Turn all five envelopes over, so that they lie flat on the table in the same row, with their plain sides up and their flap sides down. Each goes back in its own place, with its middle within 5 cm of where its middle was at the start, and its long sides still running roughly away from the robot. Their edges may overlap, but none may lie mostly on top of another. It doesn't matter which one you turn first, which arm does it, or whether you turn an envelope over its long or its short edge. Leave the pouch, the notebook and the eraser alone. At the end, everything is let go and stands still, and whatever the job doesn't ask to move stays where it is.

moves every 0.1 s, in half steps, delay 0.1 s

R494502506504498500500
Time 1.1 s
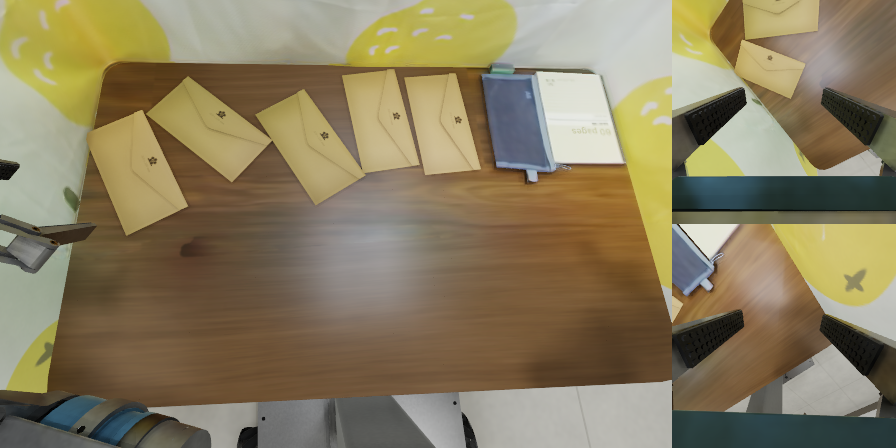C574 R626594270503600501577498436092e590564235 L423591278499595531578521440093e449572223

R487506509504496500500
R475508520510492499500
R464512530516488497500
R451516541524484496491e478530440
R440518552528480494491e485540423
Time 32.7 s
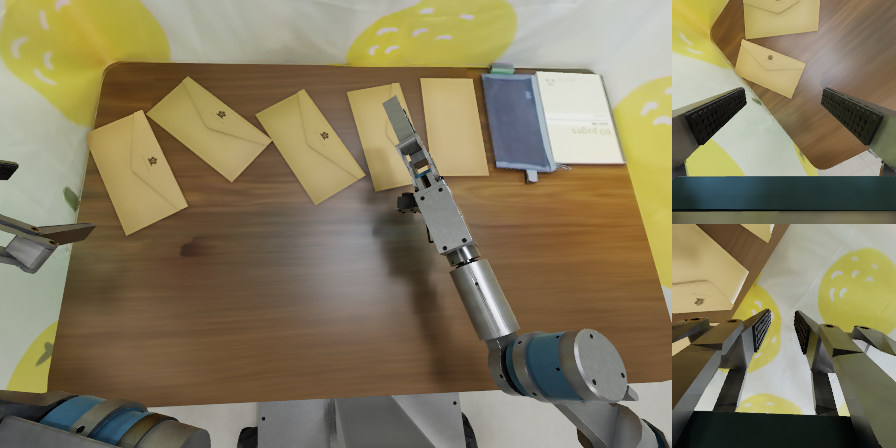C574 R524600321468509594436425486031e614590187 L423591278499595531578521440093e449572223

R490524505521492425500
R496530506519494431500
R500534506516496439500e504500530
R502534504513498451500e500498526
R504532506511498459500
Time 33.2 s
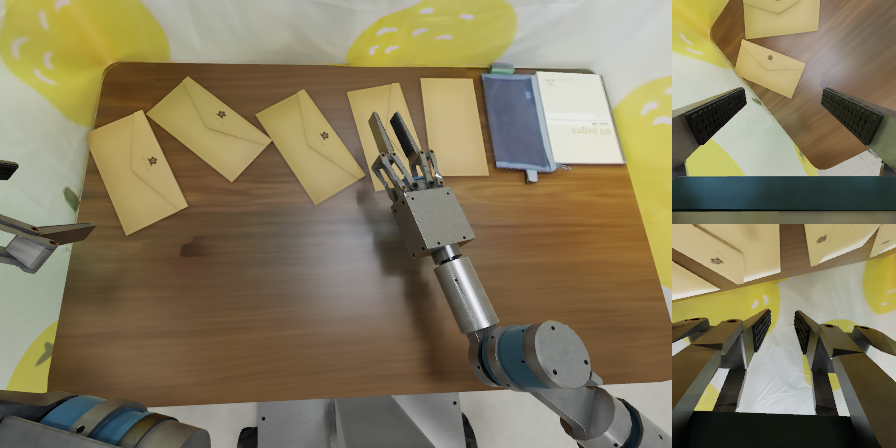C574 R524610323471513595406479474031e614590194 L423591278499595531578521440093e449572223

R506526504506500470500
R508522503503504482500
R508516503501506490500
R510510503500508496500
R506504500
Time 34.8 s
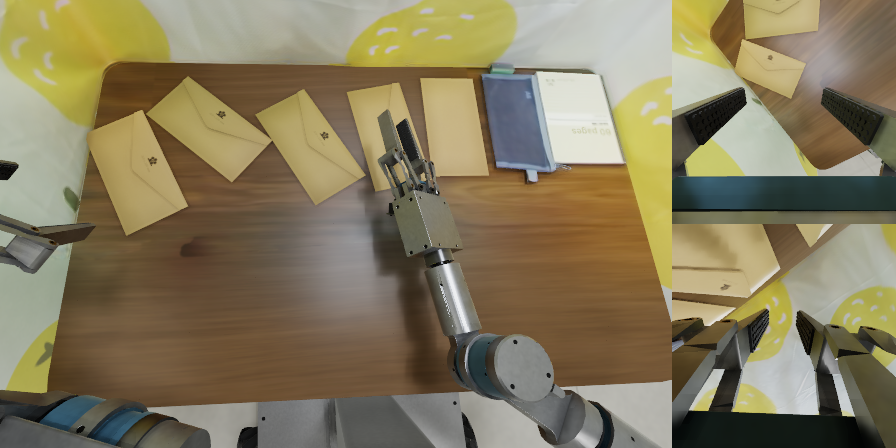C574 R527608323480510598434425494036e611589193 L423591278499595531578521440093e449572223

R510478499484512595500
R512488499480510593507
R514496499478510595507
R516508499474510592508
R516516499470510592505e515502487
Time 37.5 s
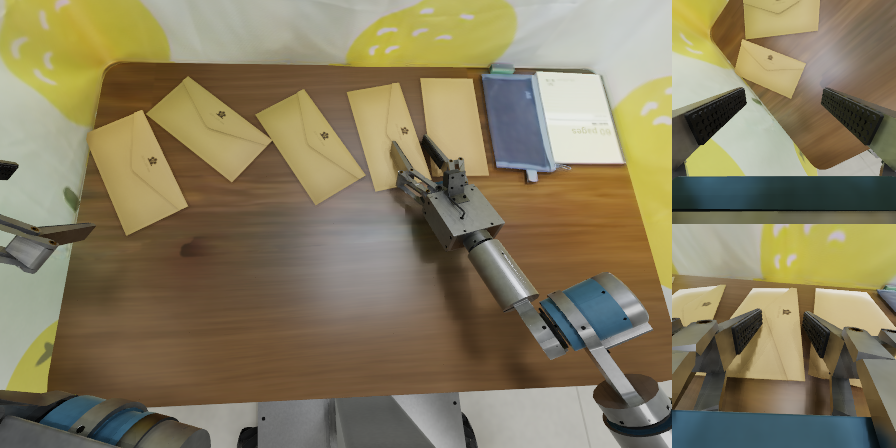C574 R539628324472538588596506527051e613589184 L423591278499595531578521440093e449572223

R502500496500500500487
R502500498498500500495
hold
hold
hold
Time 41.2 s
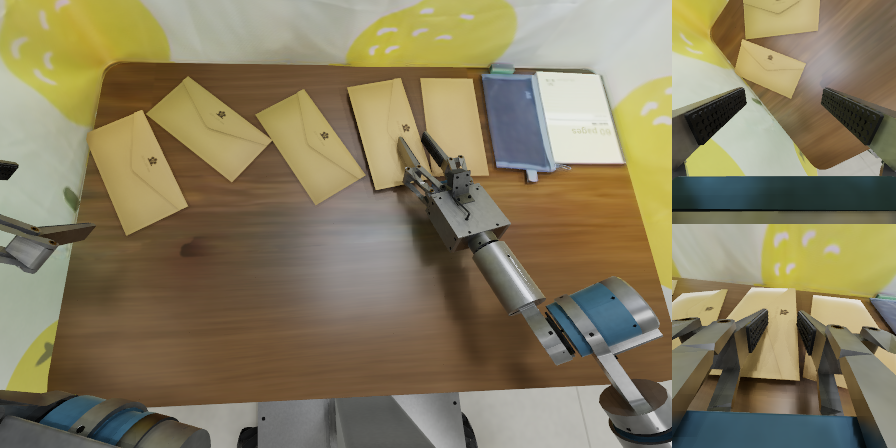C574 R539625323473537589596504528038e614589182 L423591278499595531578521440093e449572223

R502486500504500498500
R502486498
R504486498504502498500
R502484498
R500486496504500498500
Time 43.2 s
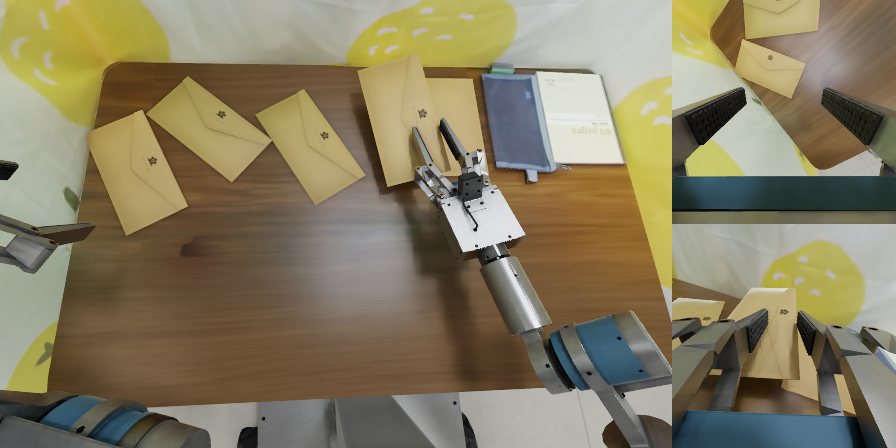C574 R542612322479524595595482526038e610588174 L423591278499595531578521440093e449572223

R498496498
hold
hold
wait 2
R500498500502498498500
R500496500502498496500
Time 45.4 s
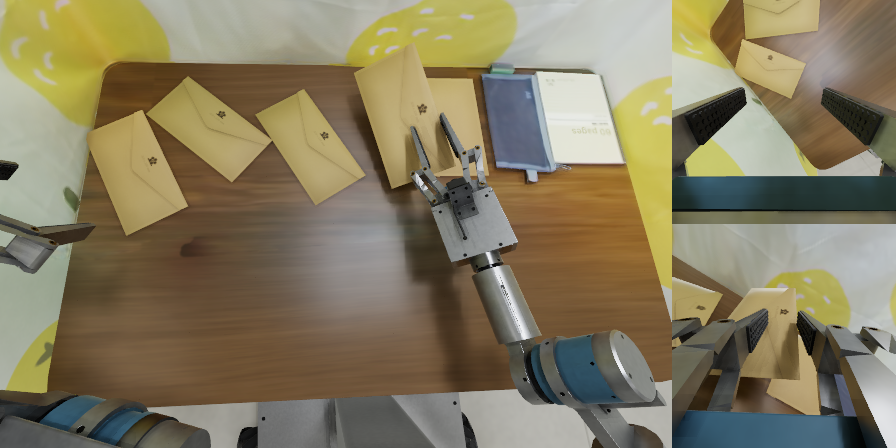C574 R540608320480518596586456526038e610588175 L423591278499595531578521440093e449572223

R498494500503496486500
R498494500503498486500
R496492500505498488500
R496492500505496486500
R496494500505496484500
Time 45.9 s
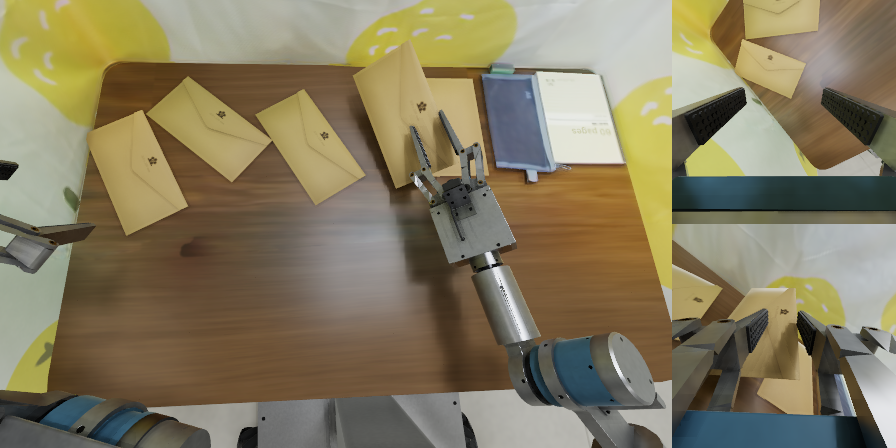C574 R540606320480517596579445527038e611588176 L423591278499595531578521440093e449572223

R496492500505498484500
R494492500505498484500
R494492500505496484500
R494492500505496484500
R492494499505498484500
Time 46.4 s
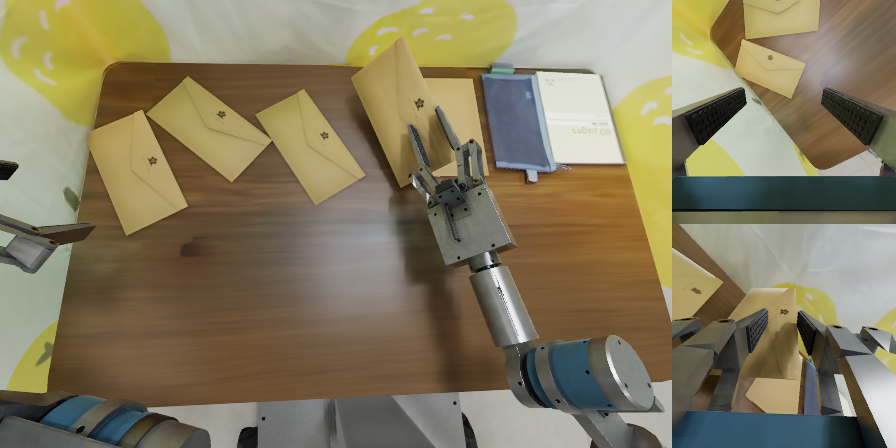C574 R538605320480516597569433526038e611589177 L423591278499595531578521440093e449572223

R494494500505498484500
R494492500505496484500e509502511
R494494500505496484500
R496496502505498484500
R494496500505496484500
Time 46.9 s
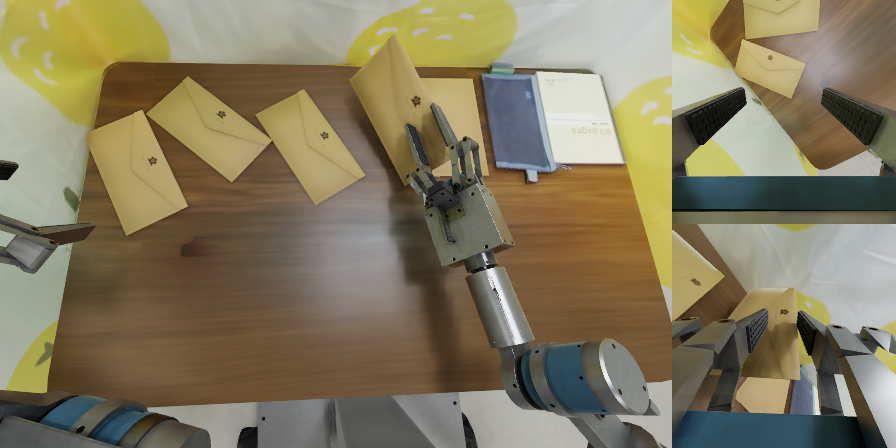C574 R537603320480514597558422523038e612589179 L423591278499595531578521440093e449572223

R492494499505496482500
R492494499505496480500
R492494499505496480500
R490496499507496480500
R490496499507494478500
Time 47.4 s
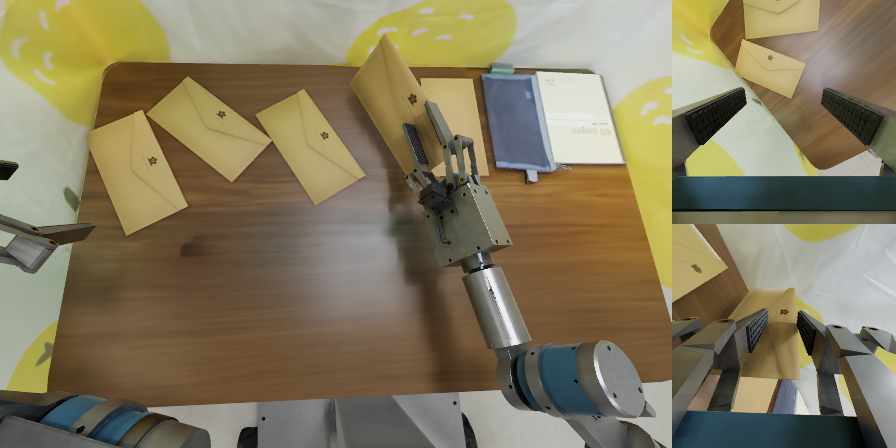C574 R535601320479513597542412521038e612589180 L423591278499595531578521440093e449572223

R490496499508494474500
R490496499508496474500
R486494499508494470500
R486494501508494468500
R484492501510492467500
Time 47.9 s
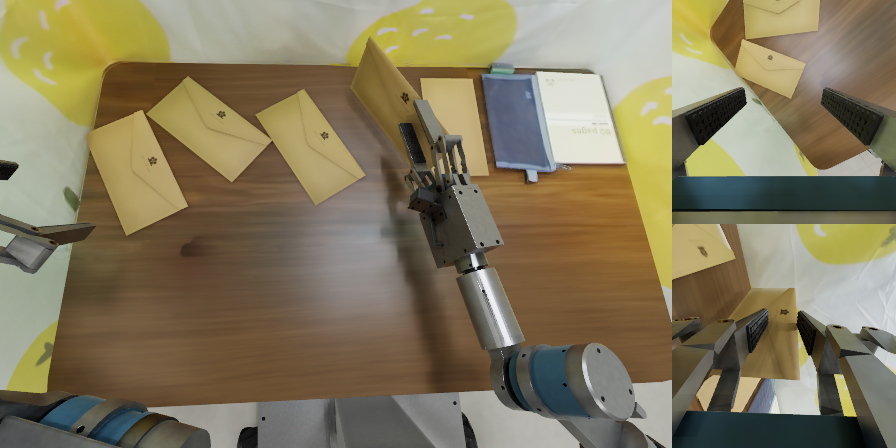C574 R531600320477511597515402515038e613589183 L423591278499595531578521440093e449572223

R484492499510492463500
R480494499513490457500
R480496501515490451500
R478498503516490445500
R476498504518488441500
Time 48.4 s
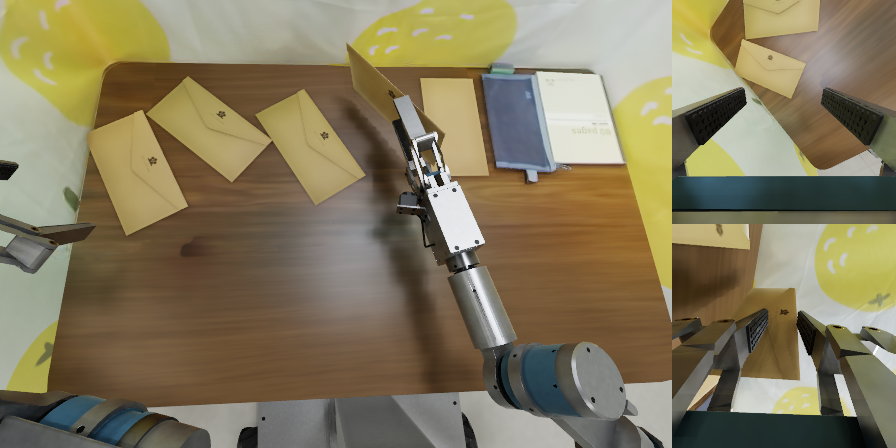C574 R526599320474510596470405502038e613590187 L423591278499595531578521440093e449572223

R478502507518488441500e514500537
R479506509518488439500e511500539
R483510509516490441500
R485514509516490443500
R489518509514492447500
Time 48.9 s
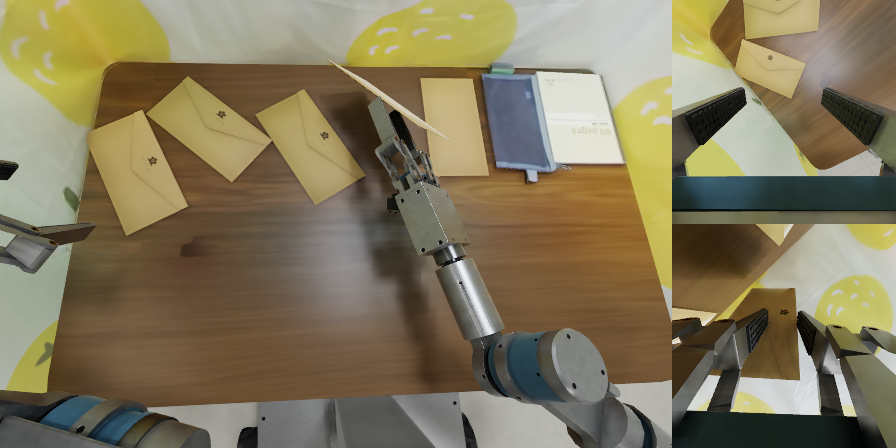C574 R520601321469510595424437482038e615589195 L423591278499595531578521440093e449572223

R495522510513492449500
R497522510513492455500
R501524510513494457500
R503524508511496461500
R504524506508496466500
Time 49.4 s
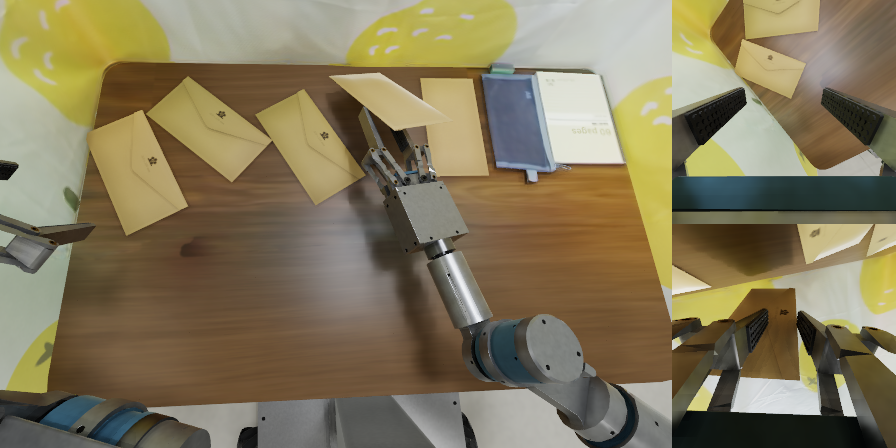C574 R520607324469513594406478473038e616589200 L423591278499595531578521440093e449572223

R508522507508498472500
R510520505505500478500
R512518503503502484500
R514516503501504492500e489502485
R514512503500504496500e487502481
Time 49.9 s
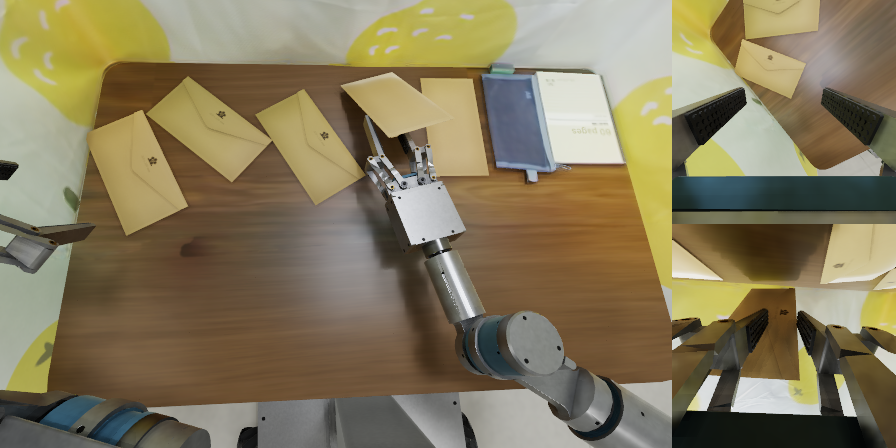C574 R523613325473514595404497473038e615589201 L423591278499595531578521440093e449572223

R516512501500506498500
R510506501
hold
hold
hold
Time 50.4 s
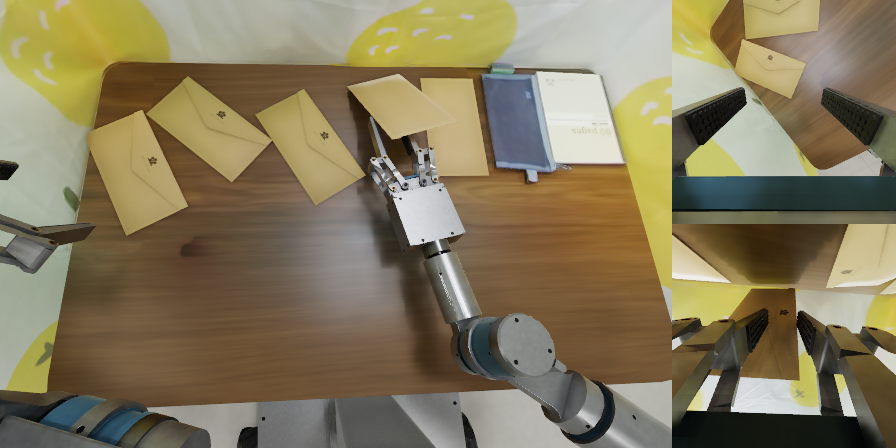C574 R524614325475514596403498475038e613589199 L423591278499595531578521440093e449572223

R500502506500498500521
R497504510500498500521
R496516498488500495515
R495524486476500492500
R492534475464500494500
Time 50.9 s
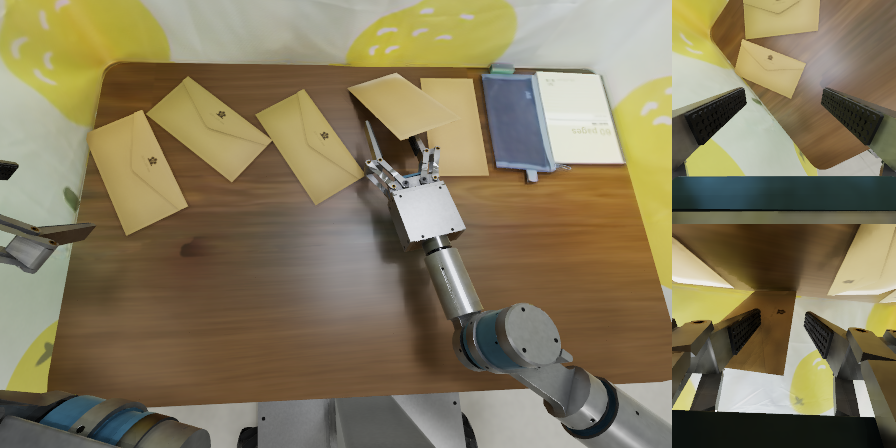C574 R524617325475523594403500475057e612589200 L423591278499595531578521440093e449572223

R492540471458500491500
R490534465464500494500
R493530461468502494500
R495522458474500494500
R495514454482500497500
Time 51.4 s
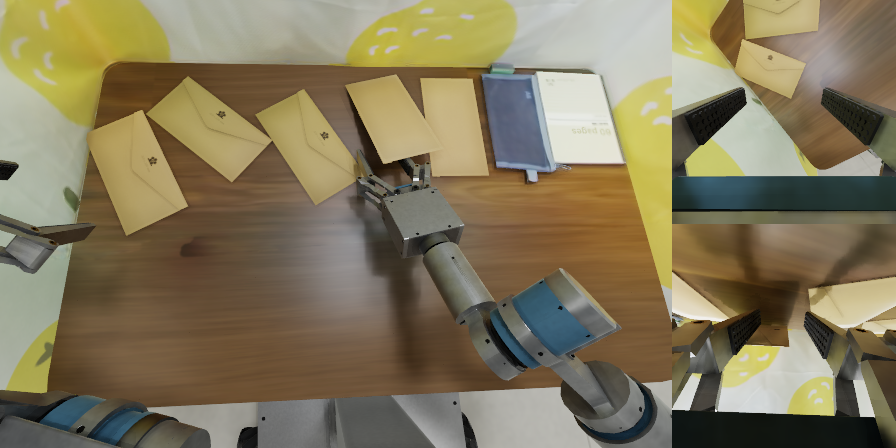C574 R523626316478553582403500475057e608588199 L423591278499595531578521440093e449572223

R501510448492500497500
R502504444
R506502440e522508469
R512502435e526508468
R508502462
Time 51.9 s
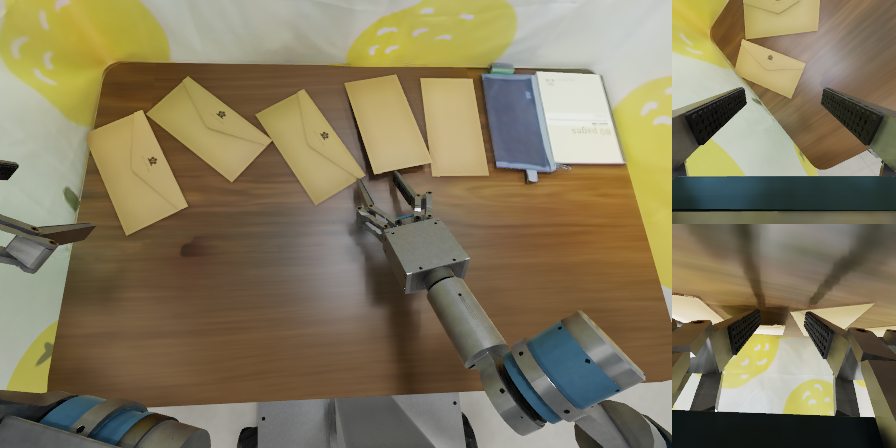C574 R524627301479556580403500475057e609589193 L423591278499595531578521440093e449572223

R503504490
hold
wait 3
R496492504497508514500
R489484507494514526500
R481470511489524545500
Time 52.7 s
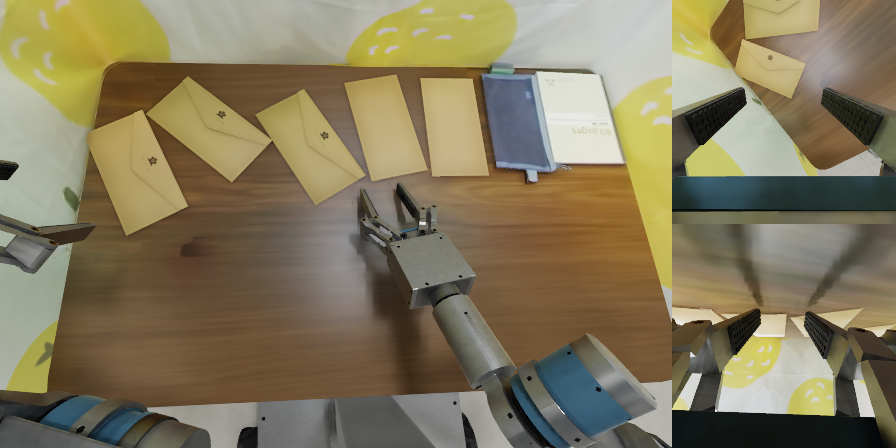C574 R524626300478556580402491480057e609589189 L423591278499595531578521440093e449572223

R477458517486534565500
R473456518481540575500
R471456520477542579500e469492486
R470460522475540581500e474492494
R472466522475540581500
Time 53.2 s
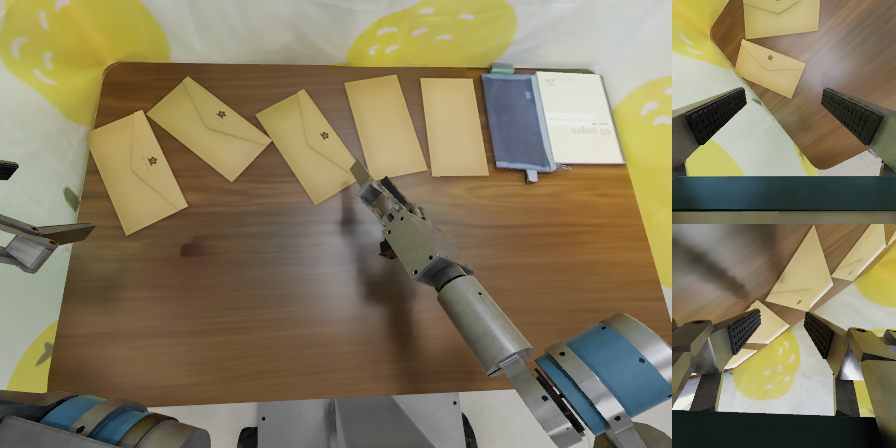C574 R517615305469553579433429522057e602587184 L423591278499595531578521440093e449572223

R476476523473540580500
R472482522471538582500e477492490
R476492524469538582500e488496503
R478502525467536580500
R478512527463536580500
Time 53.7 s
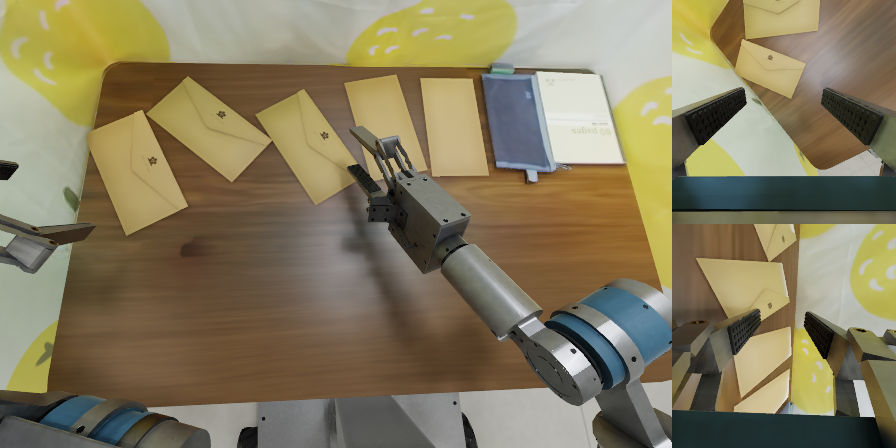C574 R510611312458547578514419557057e596585182 L423591278499595531578521440093e449572223

R478520525461534580500
R482528525461534582500e507504518
R484536527459534581500e520510529
R488536525463528568500
R489534521466524560500
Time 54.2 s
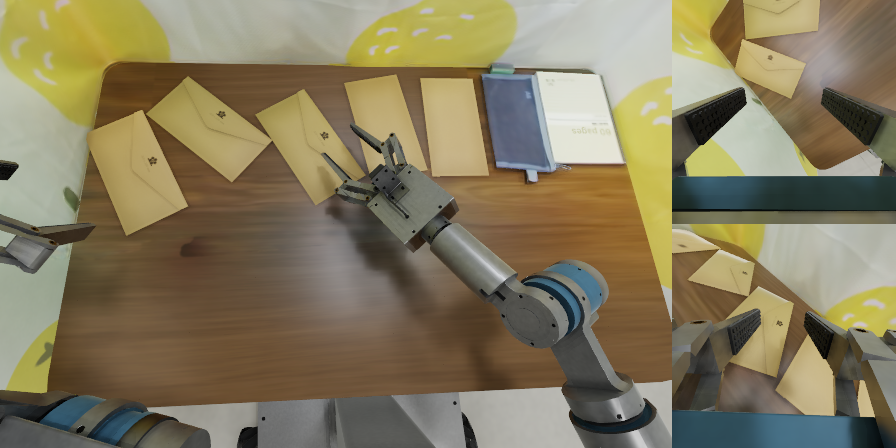C574 R505619318448542575575480563057e594584184 L423591278499595531578521440093e449572223

R493526516477514541500
R497518510486508523500e523508524
R500516506493504510500
R500516502
R500512500
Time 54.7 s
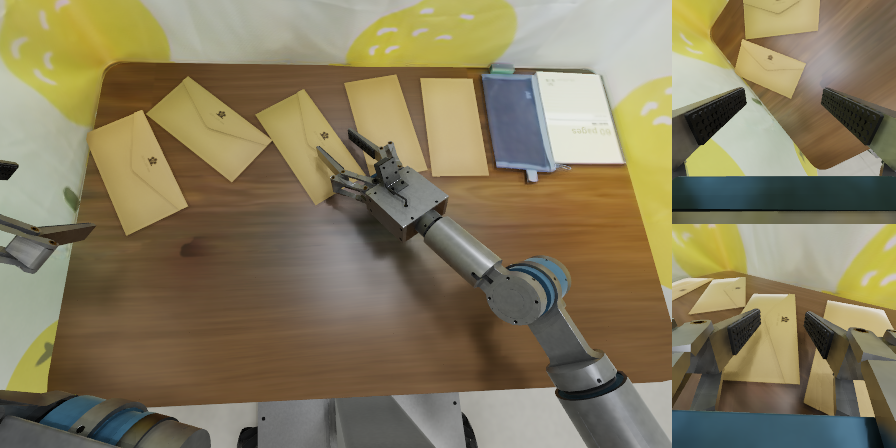C574 R504625320445540574581505558057e597585188 L423591278499595531578521440093e449572223

R500508500
hold
Re510504507
Re510502507
hold
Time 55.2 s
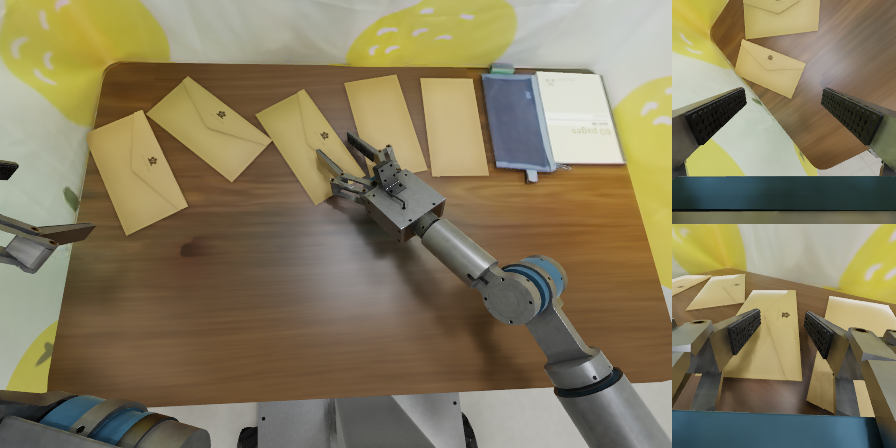C574 R504627320445540574581504558057e598586189 L423591278499595531578521440093e449572223

hold
hold
hold
R498508502498500502500
R498514504498500504500
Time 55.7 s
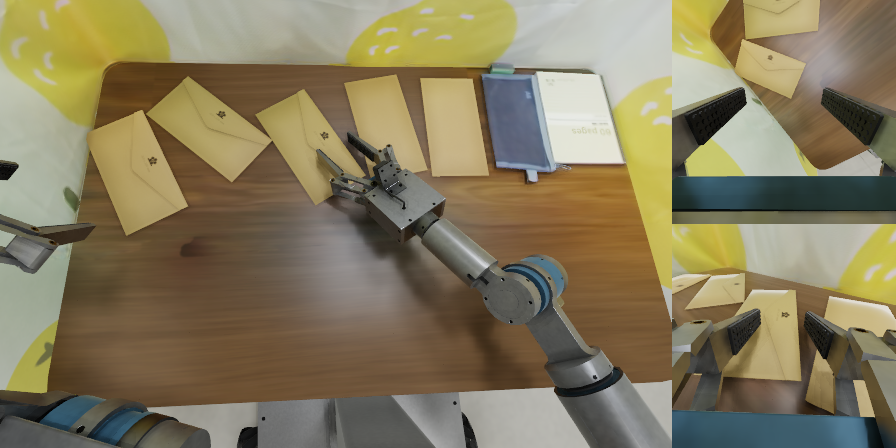C574 R504627321445540573581505558057e598586190 L423591278499595531578521440093e449572223

R500516502
R500516502
R502508500500500500495
R504500496500500500495
R504498496500502500492
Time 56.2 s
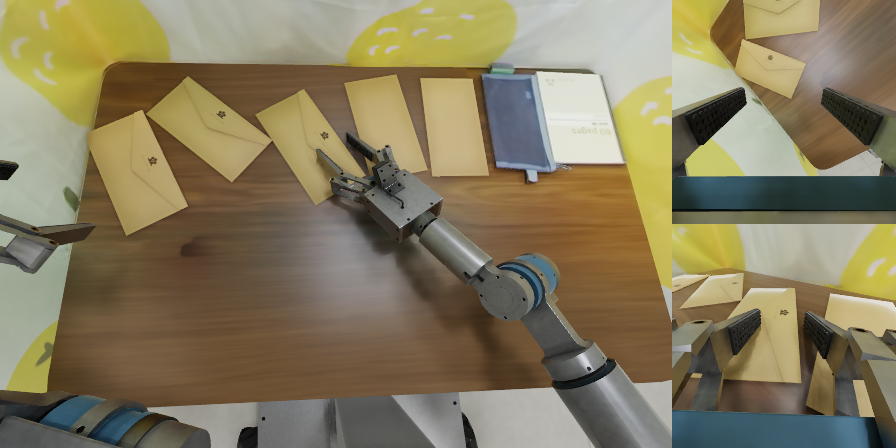C574 R504628321445539574581506558054e600586192 L423591278499595531578521440093e449572223

R502502498498500500492
R500502498500498498492e513504509
R498500498502498498492
R500502500502498496493
R502502500502500498500
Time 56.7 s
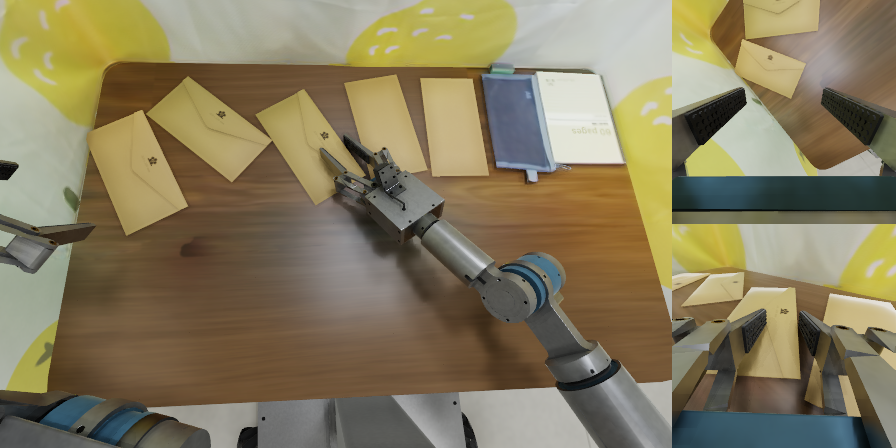C574 R504628321445539574581504559041e602587192 L423591278499595531578521440093e449572223

R500500500502500498492
R500500500500498498495
R500500500500498498495
R500500500502500498506
hold
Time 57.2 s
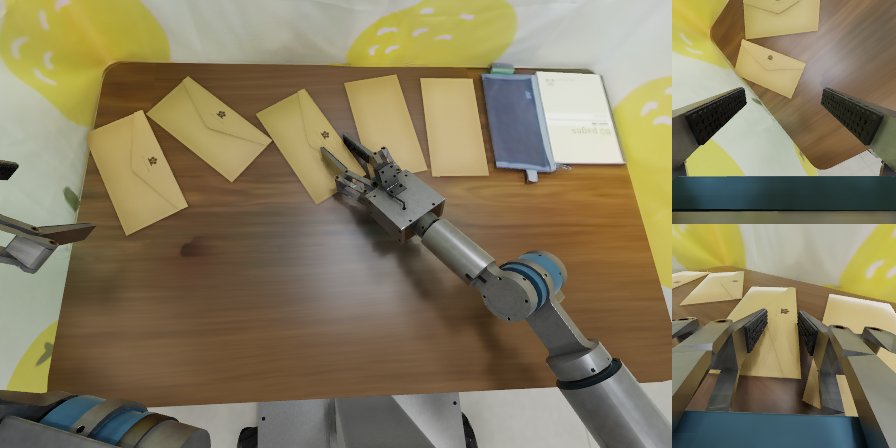C574 R505628321445539574581503558040e602587192 L423591278499595531578521440093e449572223

hold
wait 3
R500500500500500500504
hold
hold
hold
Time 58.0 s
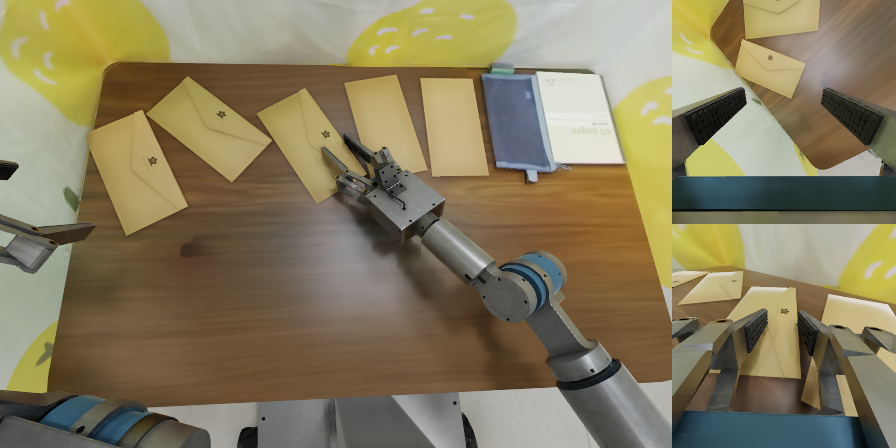C574 R505629321445539574581503558040e602587192 L423591278499595531578521440093e449572223

hold
hold
hold
hold
hold
R500500500500500500490
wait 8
R500500500500500500514
hold
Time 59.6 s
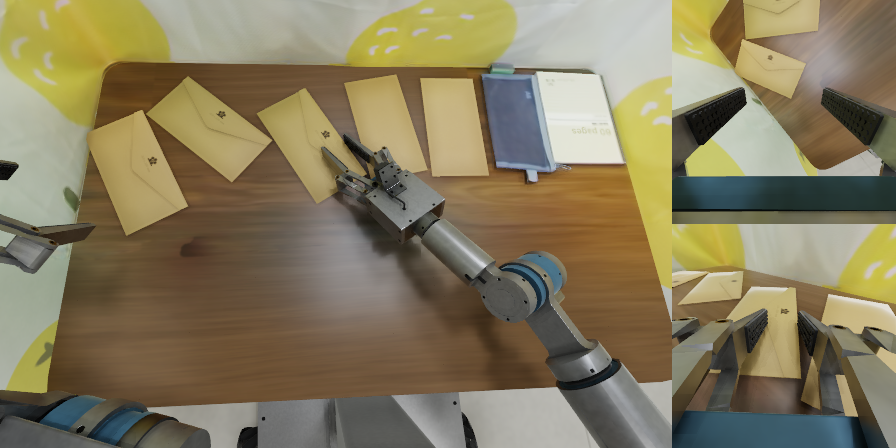C574 R505628321445539574581503558042e602587192 L423591278499595531578521440093e449572223

hold
R500500500500500500493
R500500500500500500492
R500500500500500500493
hold
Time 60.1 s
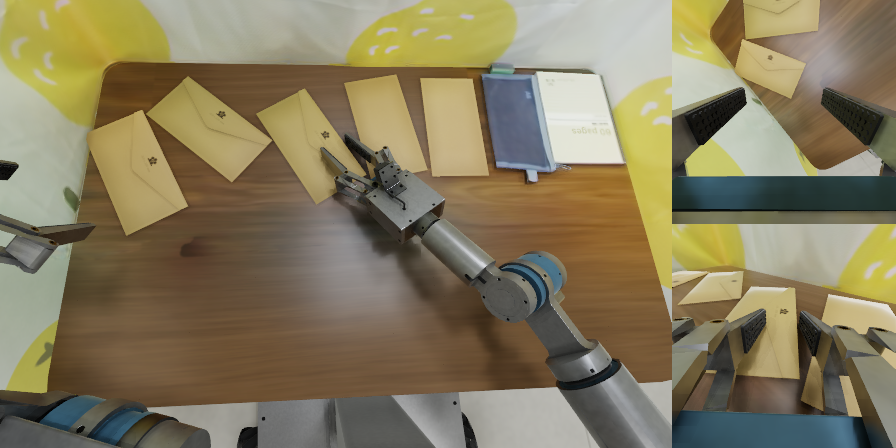C574 R505628321445539574581503558044e602587192 L423591278499595531578521440093e449572223

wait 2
R500500500498502504500
R500498500495504508500
R500498500498502504495
R498500498498500502495
hold
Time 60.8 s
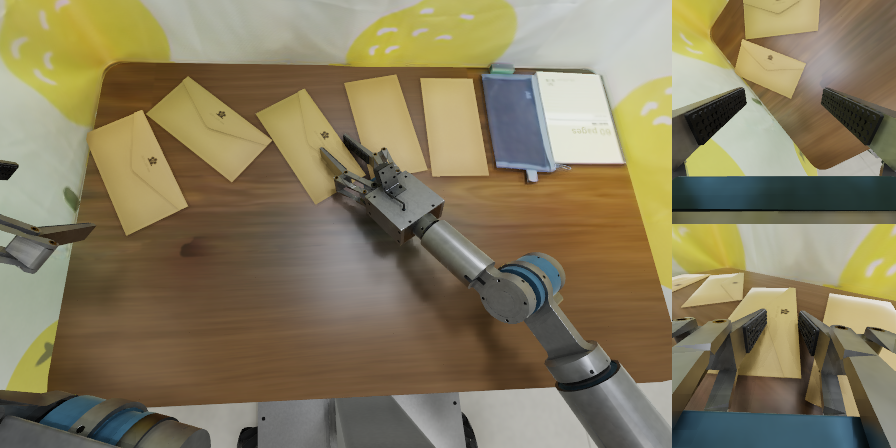C574 R504628321445539574581506558039e601587192 L423591278499595531578521440093e449572223

hold
R500500500500500498500
R500502500502500498500
R500502500502498498500
hold
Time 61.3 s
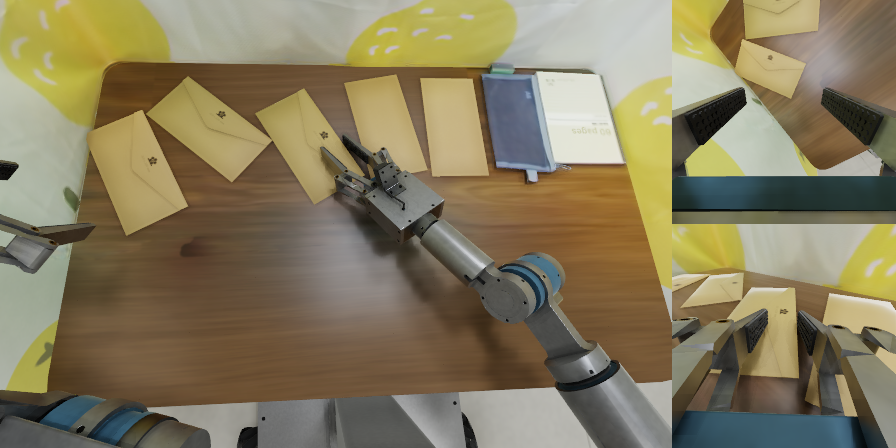C574 R504628321445539574581505558039e601587192 L423591278499595531578521440093e449572223

R500500500502500498495
R500500500502500498495
R500500500500500498492e506502506
R500500500500500500495
R500500500502498498495
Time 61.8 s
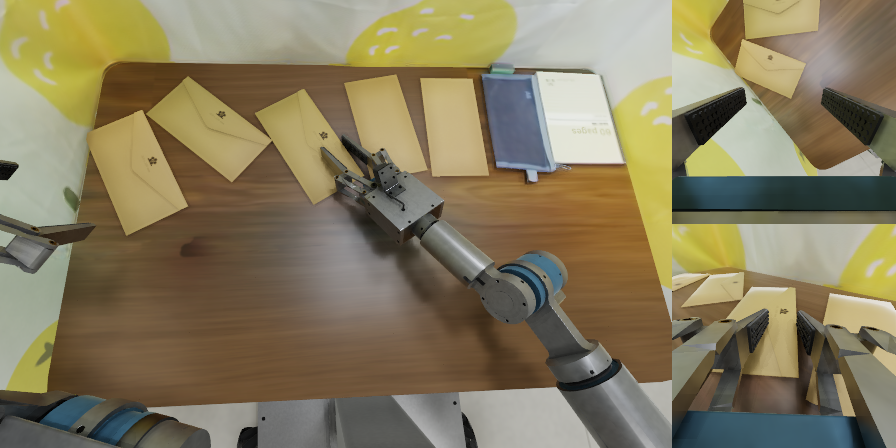C574 R504628321445539574581504558037e602587192 L423591278499595531578521440093e449572223

R500500500500500500506
hold
hold
hold
hold
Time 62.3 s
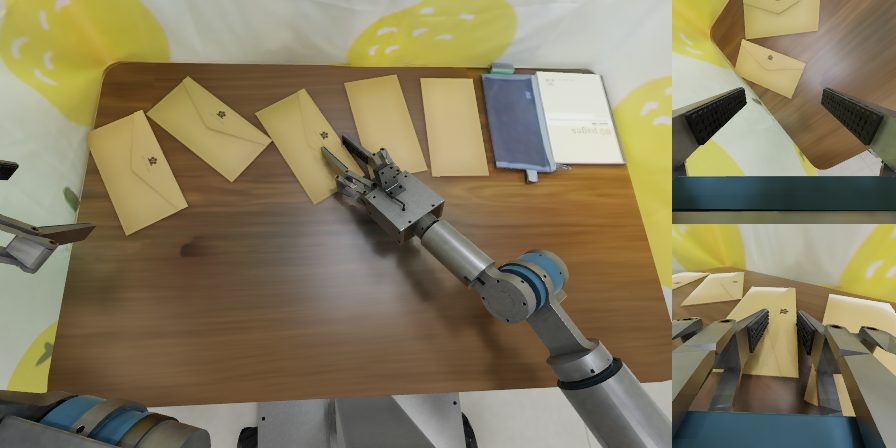C574 R504628321445539574581504558037e603587193 L423591278499595531578521440093e449572223

hold
hold
R500498502
R500496502
R500494502
R500494504502500500500
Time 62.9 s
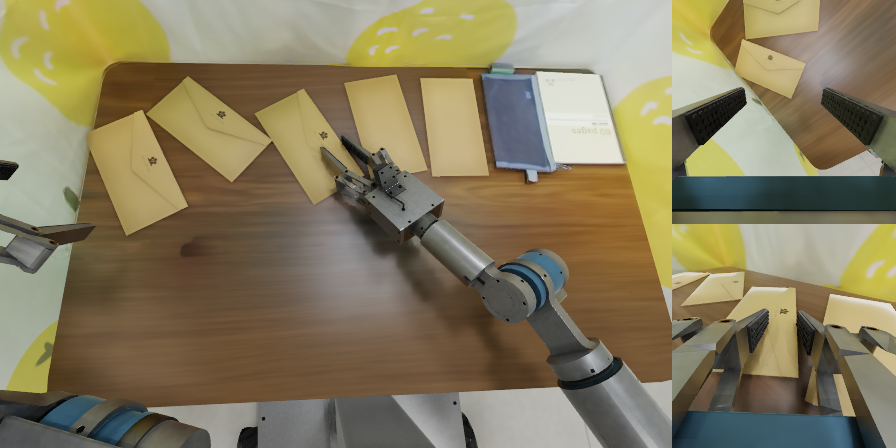C574 R504628321445539574581504559037e603587193 L423591278499595531578521440093e449572223

R500492504
R500492502
R500492500
R500490500502500502500e510502503
R500492500e512502505
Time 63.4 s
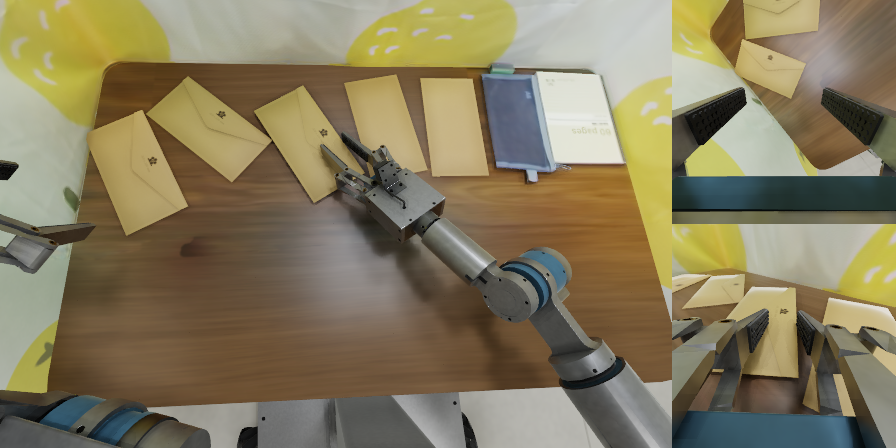C574 R504626321445538574581505558037e603587193 L423591278499595531578521440093e449572223

R502496500
hold
hold
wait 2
R500496500
R500494500
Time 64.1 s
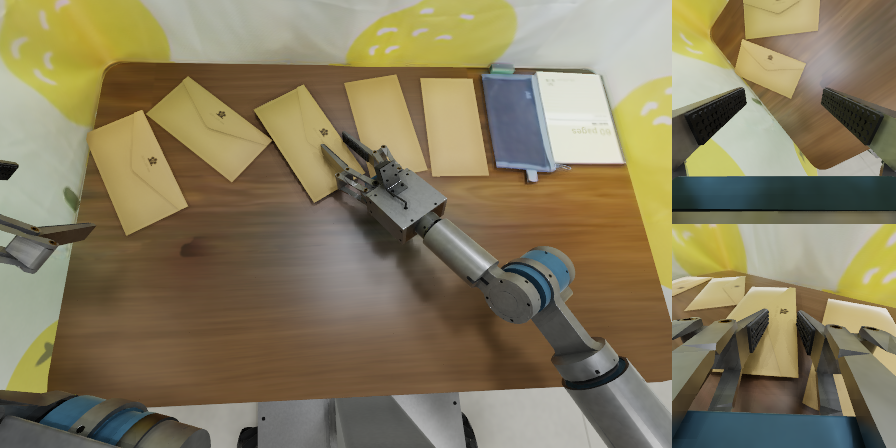C574 R504625321445538574581504559037e604587193 L423591278499595531578521440093e449572223

R500492500
R500490500
R500486500500500502500
R500484498
R500480498500500504500
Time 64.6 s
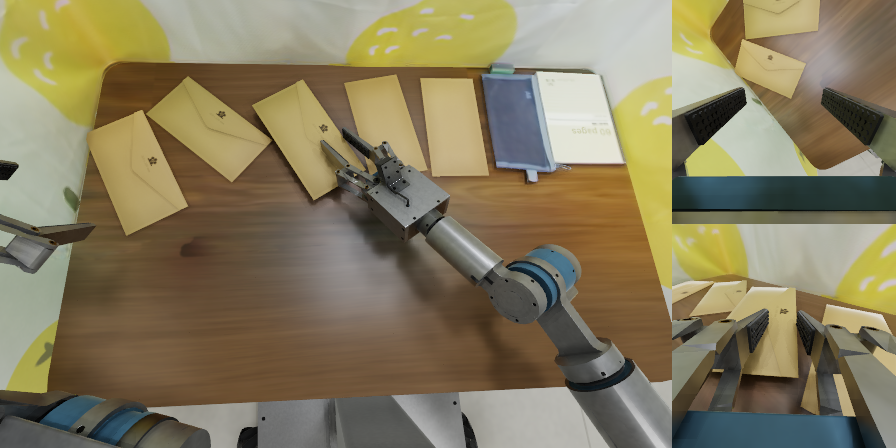C574 R504622321444537574581504559037e604587193 L423591278499595531578521440093e449572223

R500480500498502506500
R500478500495504510500
R500476498495504514500e508502499
R500478498493506516500e510502501
R502480500491506517500
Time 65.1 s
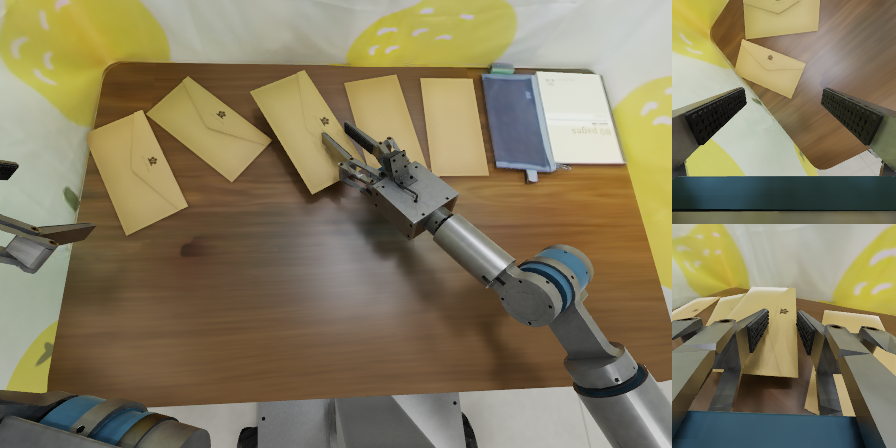C574 R505616321443535575582516555037e604587191 L423591278499595531578521440093e449572223

R502482500491506519500
R502486500489506519500
R502488500487508521500
R502488500484510523500
R500490498484510525500
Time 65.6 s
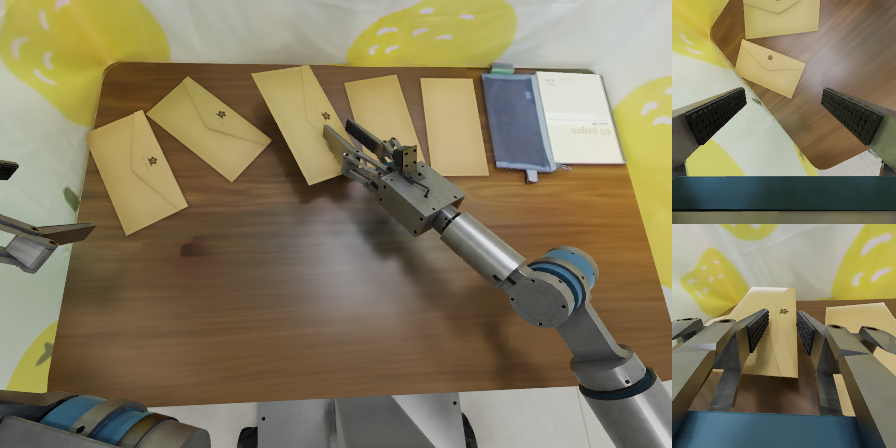C574 R505613320442533574580538546037e605588190 L423591278499595531578521440093e449572223

R500490500484508525500
R500494500491504513500
hold
hold
hold
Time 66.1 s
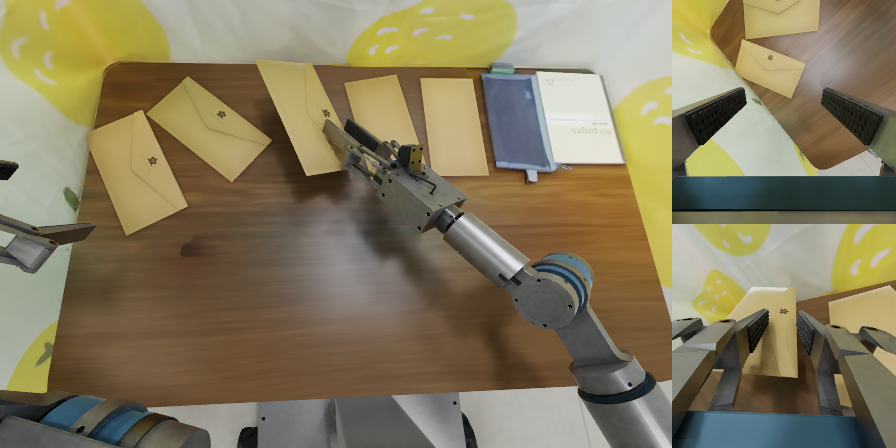C574 R505611320441531574577549541037e603587188 L423591278499595531578521440093e449572223

hold
R500498500496502506500
R500494500491506511500
R500492498489508517500
R500492498489508519500e496500494
R500492500487508519500
R500492500485508521500
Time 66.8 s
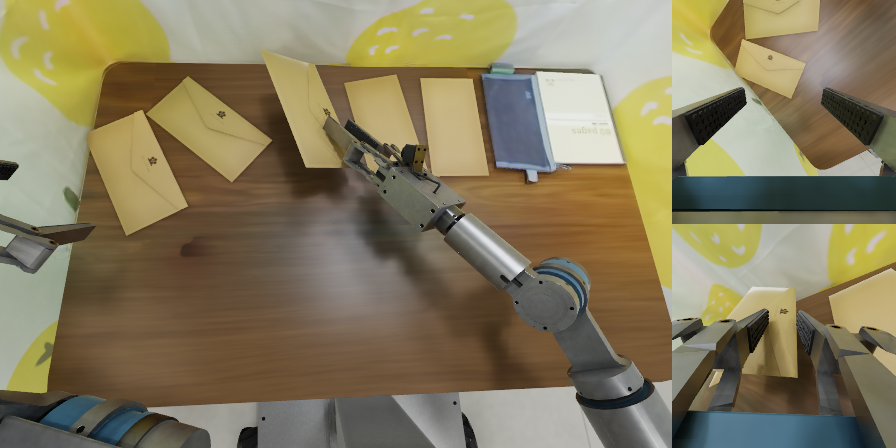C574 R505610320441530575571564530037e600586186 L423591278499595531578521440093e449572223

R500492498485508521500
R500492498485508521500
R500490500485510521500
R500492500485510521500
R498492498482510523500e492496493
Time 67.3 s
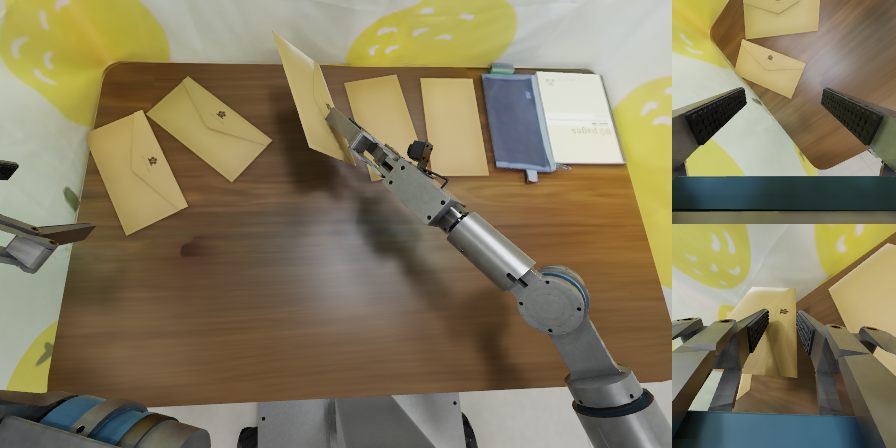C574 R505607320442529576558581513037e596585183 L423591278499595531578521440093e449572223

R500492498482510523500e494498494
R502492498485510521500
R498490496480512525500
R498490498480512529500
R498492498480512529500e489494489
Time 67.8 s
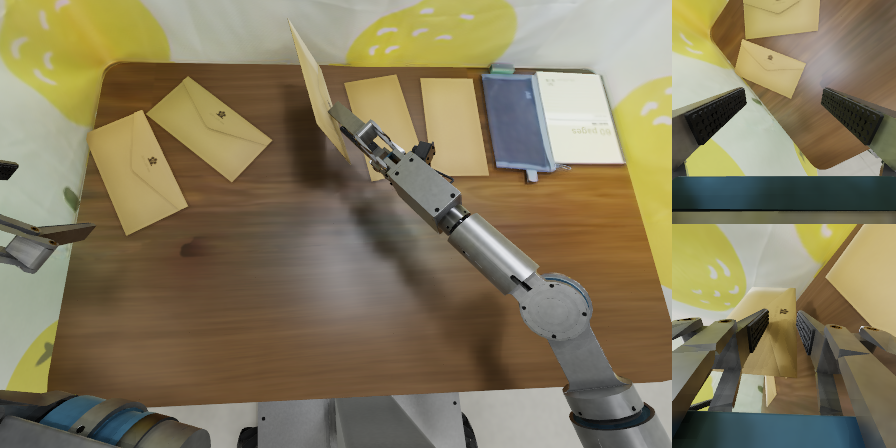C574 R505604320443529577537593493037e590582179 L423591278499595531578521440093e449572223

R500492498480514529500e489494489
R500492496480514527500
R498494496478514529500
R498494498478514531500e487492491
R498496498489506517500e506502500
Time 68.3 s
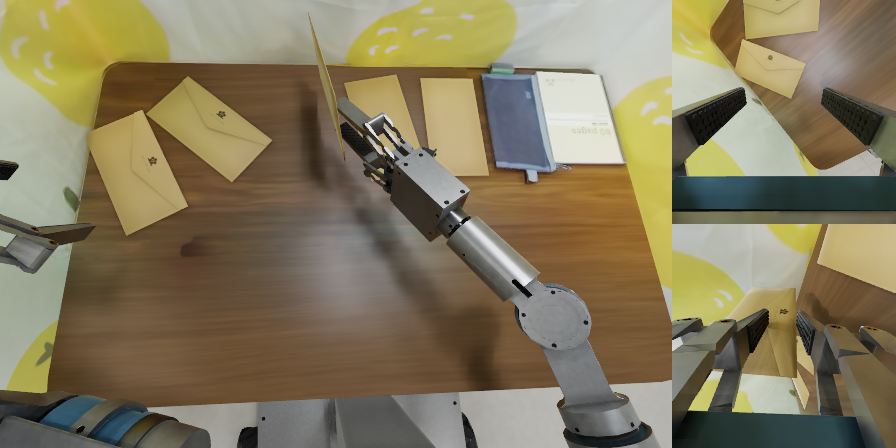C574 R505603319445529578506595469037e585579176 L423591278499595531578521440093e449572223

hold
hold
hold
hold
R500500500493504508500
R500500500487508517500
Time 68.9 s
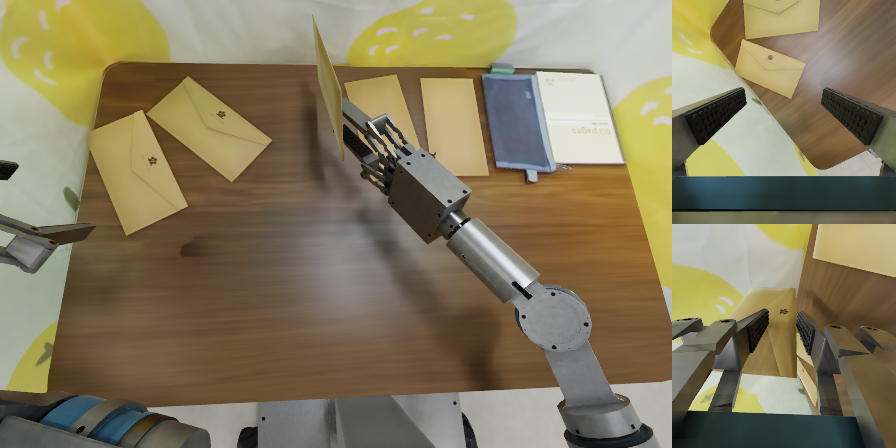C574 R505603319445529578503595468037e585579175 L423591278499595531578521440093e449572223

R498498498484510523500e498498496
R498498498484512525500e504502496
R500500498486510523500
R500500498484512525500
R498502498482512527500
